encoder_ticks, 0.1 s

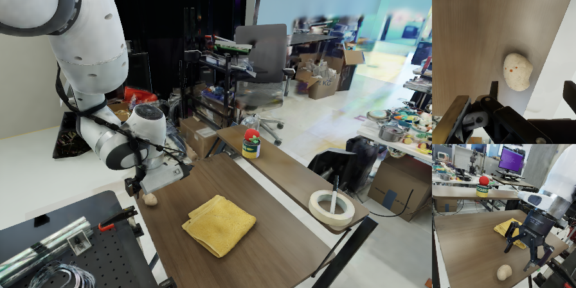R joints -13 36 31 -140 -3 174 -84, 421 230 75, -5 30 -95, -99 -16 1, 75. Camera 286 -435 649, 44 73 -52, 85 -52 0
1903,2457,2400,451,2019,4023,1097,75

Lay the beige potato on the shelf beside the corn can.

1902,2468,2401,463,2020,4021,1092,75
